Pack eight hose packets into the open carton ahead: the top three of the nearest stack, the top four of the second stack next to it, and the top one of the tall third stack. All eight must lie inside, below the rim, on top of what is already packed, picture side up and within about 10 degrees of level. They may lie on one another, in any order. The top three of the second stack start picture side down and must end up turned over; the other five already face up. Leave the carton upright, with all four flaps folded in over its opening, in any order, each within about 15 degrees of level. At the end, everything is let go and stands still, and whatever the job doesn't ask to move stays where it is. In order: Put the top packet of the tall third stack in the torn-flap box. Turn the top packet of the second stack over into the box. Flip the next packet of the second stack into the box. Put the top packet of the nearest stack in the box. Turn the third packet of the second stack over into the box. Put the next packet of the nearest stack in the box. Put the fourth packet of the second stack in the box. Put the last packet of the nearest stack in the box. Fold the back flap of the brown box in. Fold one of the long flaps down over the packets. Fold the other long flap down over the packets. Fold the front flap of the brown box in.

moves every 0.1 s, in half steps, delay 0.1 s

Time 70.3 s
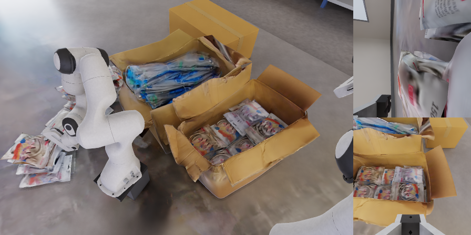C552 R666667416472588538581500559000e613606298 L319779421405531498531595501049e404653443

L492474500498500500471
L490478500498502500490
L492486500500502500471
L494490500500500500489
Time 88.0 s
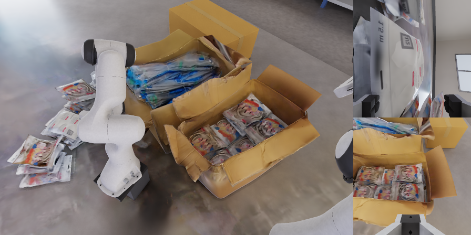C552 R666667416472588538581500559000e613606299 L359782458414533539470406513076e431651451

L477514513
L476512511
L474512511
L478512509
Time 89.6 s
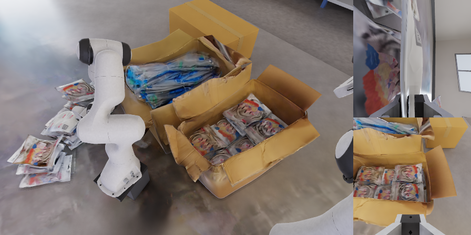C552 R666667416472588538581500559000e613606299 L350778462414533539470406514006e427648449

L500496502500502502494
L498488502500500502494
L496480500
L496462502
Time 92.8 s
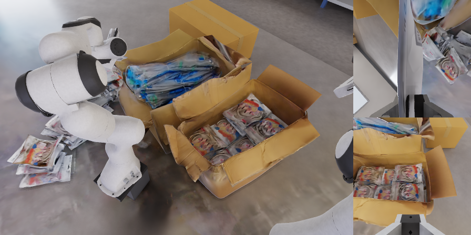C552 R666667416472588538581500559000e613606299 L414676494455552572469567432006e430604356

L521490511514498499495
L506494506508498500495
L500496504
L496496502
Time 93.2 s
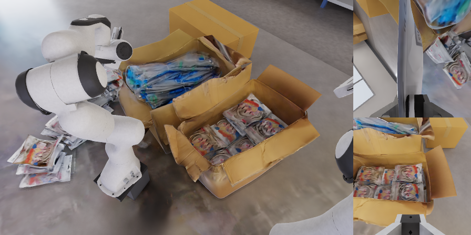C552 R666667416472588538581500559000e613606299 L417675495455548575470571437006e430604356

L498496502
L498496504
L498496504
hold
hold
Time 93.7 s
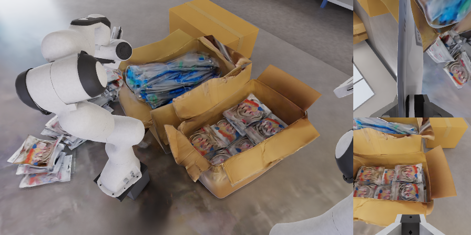C552 R666667416472588538581500559000e613606299 L417674496455548576470571437006e430604356

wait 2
L510498498500502500495
L520498495502504498495
L542496490504510496495
L555494485506514494495
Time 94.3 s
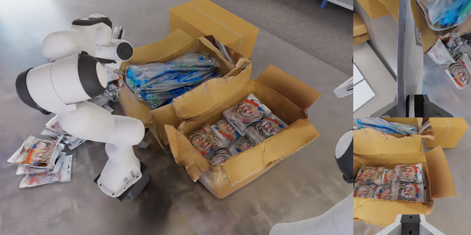C552 R666667416472588538581500559000e613606299 L420674495457547577469572438006e430604355

L573492483508516494495
L583492480508518494495
L597492477510522492495
L605490475510524492495
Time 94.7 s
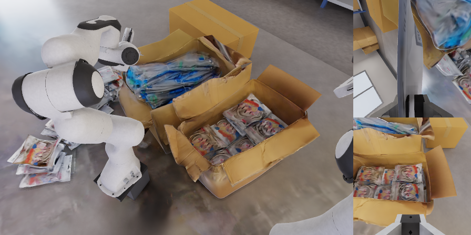C552 R666667416472588538581500559000e613606299 L436673492470545584465577446006e429606351

L613490471510524492495
L621490468510524490495
L626490464510528490495
L628490464510528490495
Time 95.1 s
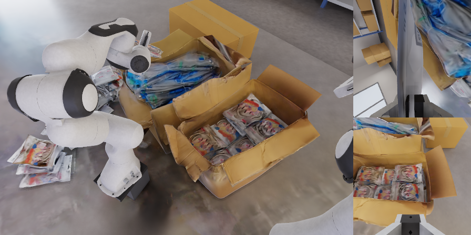C552 R666667416472588538581500559000e613606299 L461670486490541591462583459006e425607348

L632492462509528488495
L636492460507528488495
L640494459508528490495
L640496459506528490495
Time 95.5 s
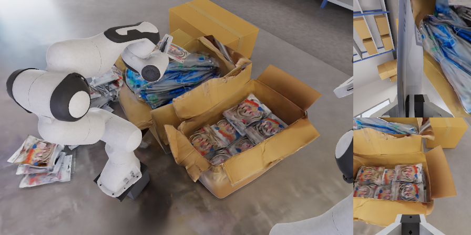C552 R666667416472588538581500559000e613606299 L489669477513535593461588472006e422607351

L642502457506526490495
L642506455506526490495
L642510453506526490495
L644516451504526490495
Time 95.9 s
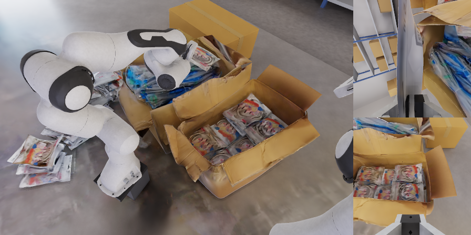C552 R666667416472588538581500559000e613606299 L520669467534530589463591483006e426604361

L640524453502524490495
L638530456500522492495
L636544456500522492495
L634552456498522492495
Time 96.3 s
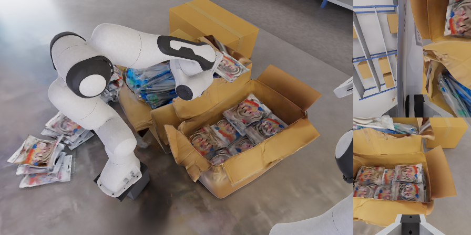C552 R666667416472588538581500559000e613606299 L549675456551527581467594490006e439601373

L628568458496520492495
L624576462494518494495
L617586467494516494495
L613592467492514496495
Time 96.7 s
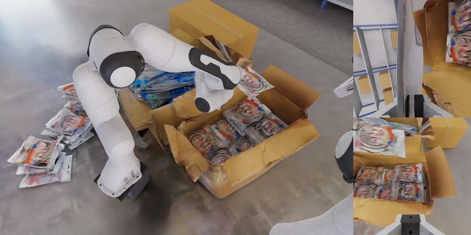C552 R666667416472588538581500559000e613606299 L576690447564528572470595491006e460605385

L605600471492512496495
L601602475490512496495
L591608480492510496495
L585608482492508498495
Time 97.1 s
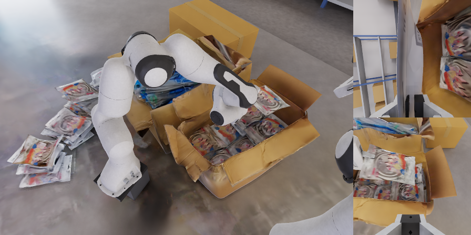C552 R666667416472588538581500559000e613606299 L600715439572532562471595486006e484618397

L575606483494506498495
L569604485494506498495
L556600491494504498495
L550596494
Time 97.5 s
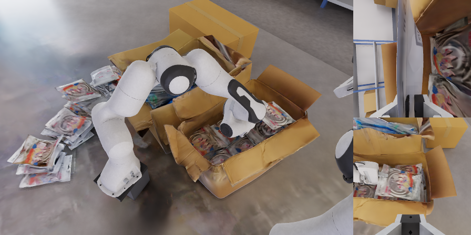C552 R666667416472588538581500559000e613606299 L612735436574534558471594482006e498633403

L536584498
L528578501
L516558501
L512542503e522536491
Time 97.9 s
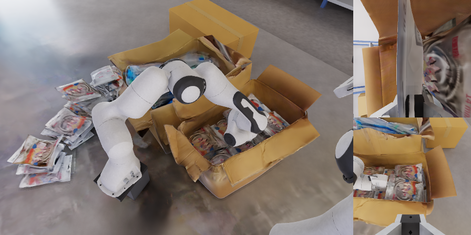C552 R666667416472588538581500559000e613606299 L619754435575534557471594481006e507647406

L508520502500502500514e515516485
L506514500
L502512500500502502525
L498510504500500502512
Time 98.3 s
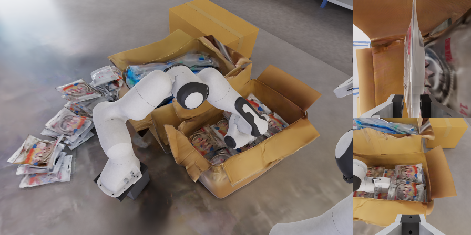C552 R666667416472588538581500559000e613606299 L621758435575534556472594481021e510652405

L496510500500500502532
L498510498500500502525
L496518498502500500534
L496520500502500500518
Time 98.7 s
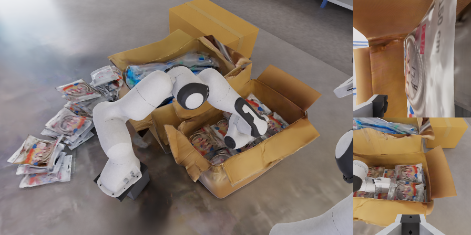C552 R666667416472588538581500559000e613606299 L621760435575534556471594481059e510653405

L496520500502500500516e511510483
L498516500e509508482
L500508498
hold
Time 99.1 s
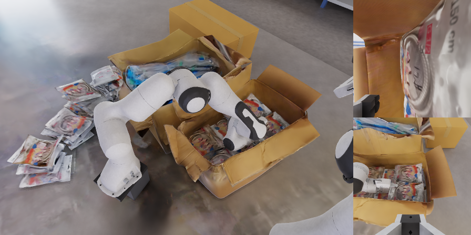C552 R666667416472588538581500559000e613606299 L620763435575534556472594482075e511655404

L496500504
L498500504
hold
hold
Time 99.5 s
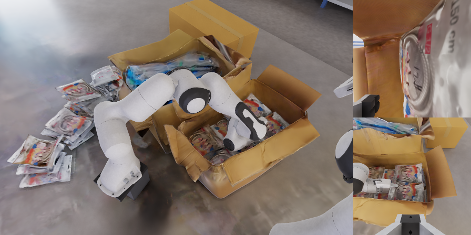C552 R666667416472588538581500559000e613606299 L620763435575534557472594482075e512655403

hold
L492500492
L483500487
L469500477
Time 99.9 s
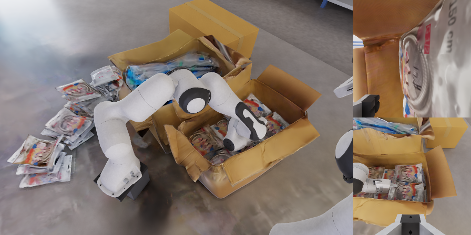C552 R666667416472588538581500559000e613606299 L619764434575534557471594482075e511655403

L461498472
L459478472
L465458474
L459436488494498498500
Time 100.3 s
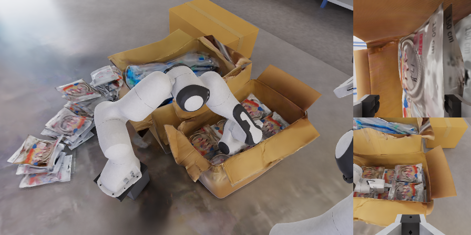C552 R666667416472588538581500559000e613606299 L612761429575534557471594482075e509648401

L452430496490496496500e459424484
L440420509488494495500e445418487
L439412513486492493500
L431406517482492491500
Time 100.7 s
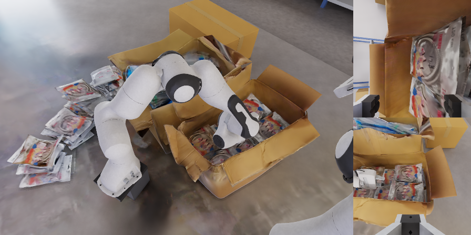C552 R666667416472588538581500559000e613606299 L603745429574536557475593474075e500632398

L425404525482490491500
L417398532481488489500
L413398532481488489500
L407396534481486487500
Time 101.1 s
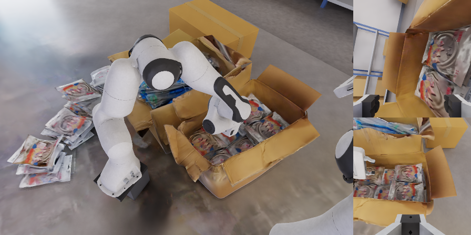C552 R666667416472588538581500559000e613606299 L587725435572538558485590459075e482616395

L406396538481484487500
L400400539483482487500
L398404539485480487500
L392410541487478487500
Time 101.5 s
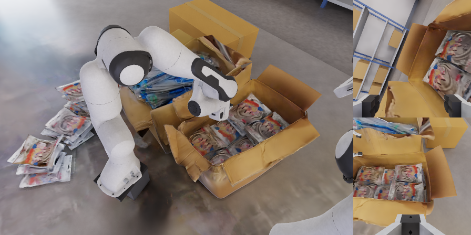C552 R666667416472588538581500559000e613606299 L568702444568539562501585447075e460605386

L390414543487478489500
L386424545489474488500
L382430545491472488500
L378450544494472492500
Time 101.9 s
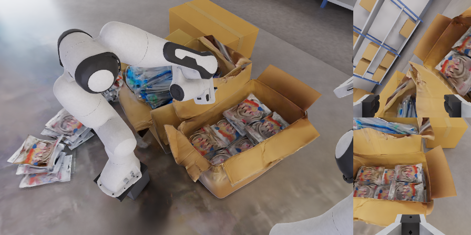C552 R666667416472588538581500559000e613606299 L544684453560538571519579441075e439601374

L376458544496470492500
L372476548498466496500
L372488544498466498500
L370506542496464500500
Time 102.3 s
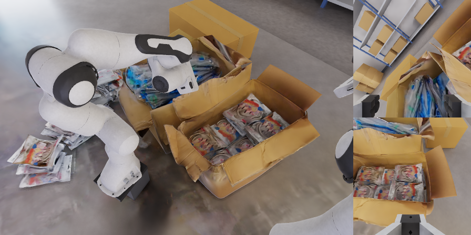C552 R666667416472588538581500559000e613606299 L518676463544537582537575446075e426604361

L370510544498462502500
L370524538496460504500
L370532536496460506500
L367540530494460508500
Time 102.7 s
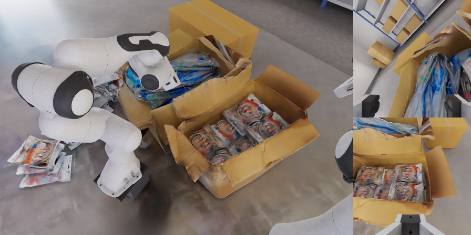C552 R666667416472588538581500559000e613606299 L490680472519540590551574456075e425606352

L367544528492460508500
L369550522488458509500
L369554520488458509500
L373560514486458511500
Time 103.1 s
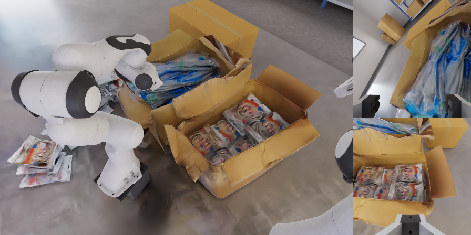C552 R666667416472588538581500559000e613606299 L462689478490546588559574468075e428606349

L372564508486460511500
L372566498484460511500
L371566492484460511500
L375570480484460511500
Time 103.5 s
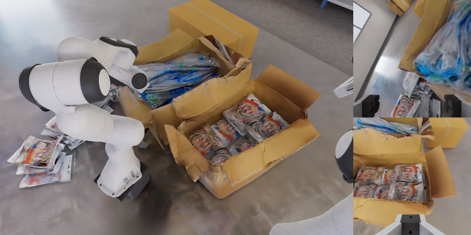C552 R666667416472588538581500559000e613606299 L431704478458554573562576480075e433603358

L379570474486460511500
L380574463486460511500
L382574457484460511500
L385572447486462511500
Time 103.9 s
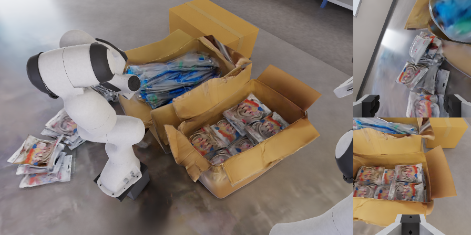C552 R666667416472588538581500559000e613606299 L409717471437556554561578489075e434602370

L385570441486464511500
L391570435488466511500
L393570433488466509500
L397568431488468509500
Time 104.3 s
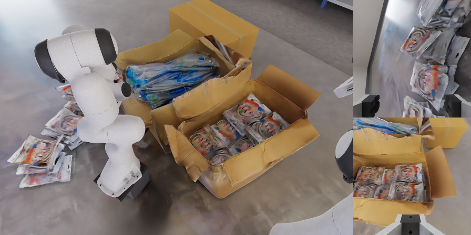C552 R666667416472588538581500559000e613606299 L385732457422556528558582498075e432602388

L401566427490468508500
L404564426490470508500
L408564426490472506500
L415558430492474506500
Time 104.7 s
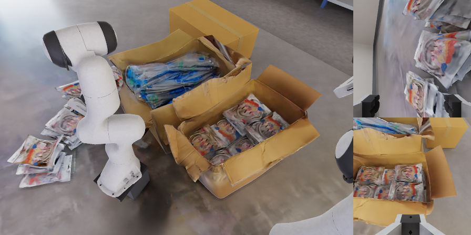C552 R666667416472588538581500559000e613606299 L365746441415552504553585505075e427609407

L419554430494474506500
L429550437494478504500
L435550441494480502500
L446542450496484502500
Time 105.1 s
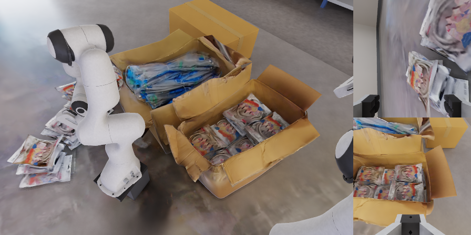C552 R666667416472588538581500559000e613606299 L349756426414549485548587510075e420619422

L454534456498486502500
L471522473498490502500e471524513
L481516483498494500500
L492508492
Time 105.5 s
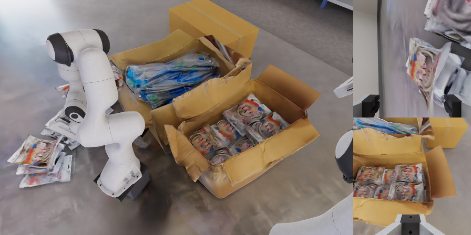C552 R666667416472588538581500559000e613606299 L341762418415547476546588513075e414626429

L498504498
hold
hold
hold
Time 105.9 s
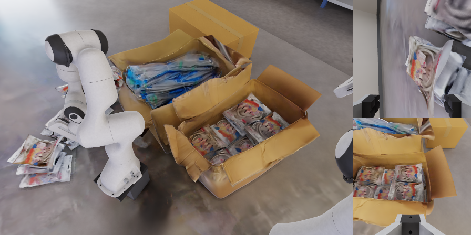C552 R666667416472588538581500559000e613606299 L340763417415547475545588513075e412628429

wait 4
L500510500500500502500
L500520500500502506500
L500546502497504512500
L500562504497504514500
L496580504495504518500
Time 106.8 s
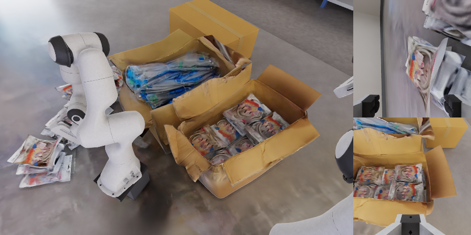C552 R666667416472588538581500559000e613606299 L340769417412542476541591511075e411634434

L492582504495506518500
L476564499497504514500
L466542494498502508500
L456516492
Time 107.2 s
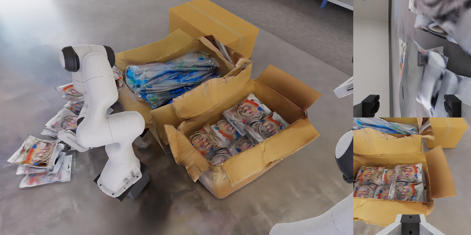C552 R666667416472588538581500559000e613606299 L338784417407532479531595507075e409653446

L462510492
L472510493
L476508497
L476506497
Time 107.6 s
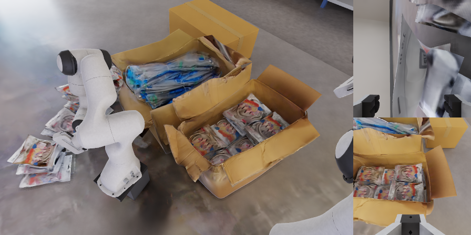C552 R666667416472588538581500559000e613606299 L331787416407531479530595507075e405657445

L474506495
L476506493
L480506495
L490502498
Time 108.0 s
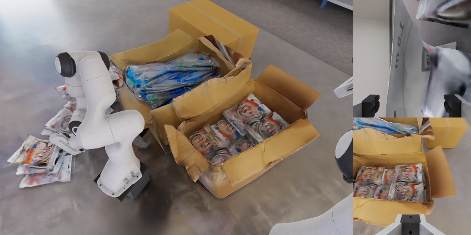C552 R666667416472588538581500559000e613606299 L326788415407531479530595507075e402659445

L494498500
L494488500500500500483
L494480500500500500483
L494472500500500500471
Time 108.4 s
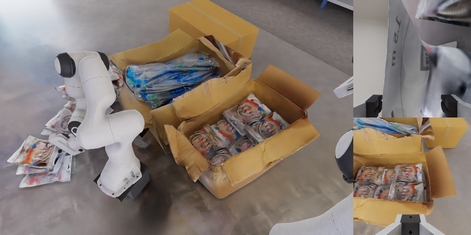C552 R666667416472588538581500559000e613606299 L325788415407531479530595507058e402659444

L498470500500500500491
L498472500500500500471
L494476498500500500489
L496484498500500500471
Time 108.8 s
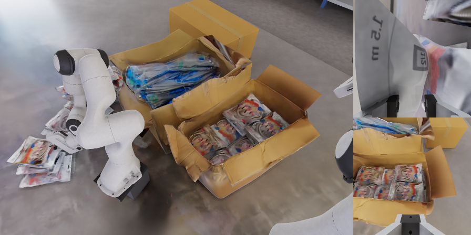C552 R666667416472588538581500559000e613606299 L324782415407531479530595507010e403655443

L496490498498500500490
L500494500498500498494
L500494500500500498494
L500484500500500500494
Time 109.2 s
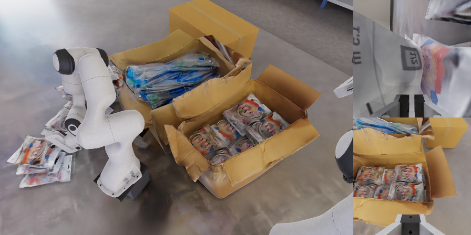C552 R666667416472588538581500559000e613606299 L324781414407531479530595507006e403654443

L500478500
L498460500
L496448500
L494428498
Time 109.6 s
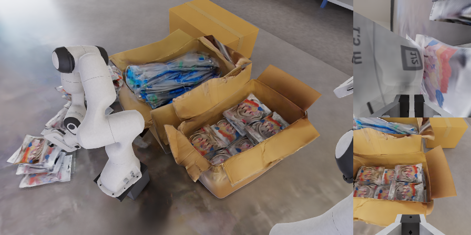C552 R666667416472588538581500559000e613606299 L323777414407531479530595507006e404649441

L496420496
L515410511502502496495
L533408526504506494495
L554406544504512492495
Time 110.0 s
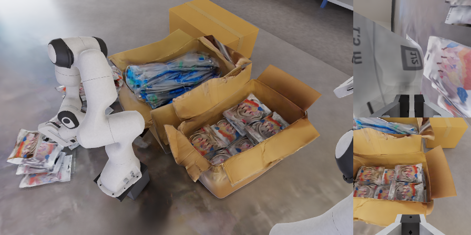C552 R666667416472588538581500559000e613606299 L324761416407532480532595508006e409634433

L562410543506514492495
L568418543508516492495
L566420545506516492495
L560432541506516492495
